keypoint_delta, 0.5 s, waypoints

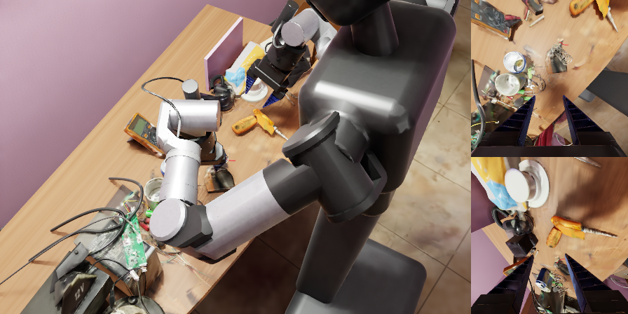R 66 1093 955, -37 93 -1, 78 31 -54, 65. L -81 1046 666, 5 98 20, 100 -6 3, 59. Camera 1218, 0 83 56, 100 0 0

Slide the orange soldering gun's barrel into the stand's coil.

R481541502543525503505489466 L446497499562463513579515454
